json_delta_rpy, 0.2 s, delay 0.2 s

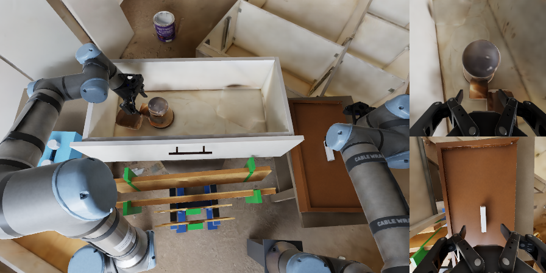R 452 -537 686, 0 0 -100, 1 -100 0, 88. L 609 281 651, -7 -35 -93, -98 19 0, 87. Camera 148 6 1476, 37 -1 -93, 4 -100 2

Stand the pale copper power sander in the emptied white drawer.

{"left": {"position": {"x": 0.4, "y": 0.1, "z": 0.0}, "grip": 1.00}}
